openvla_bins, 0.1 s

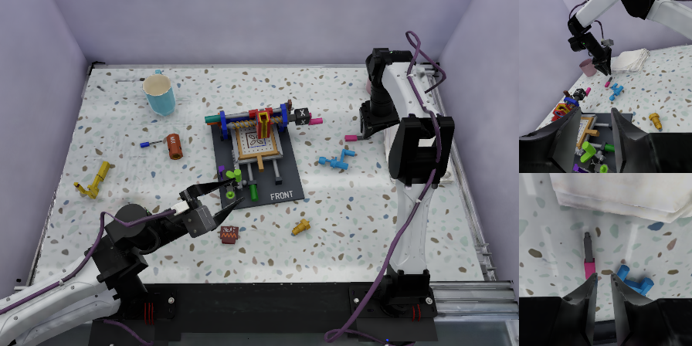R 301 -112 1077, 22 51 83, 8 84 -54, 19. L -49 35 755, 88 -46 10, 47 88 0, 36. Camera 949, 0 -48 -88

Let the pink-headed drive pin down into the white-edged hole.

128 128 128 128 128 128 52 128 128 128 128 128 128 106
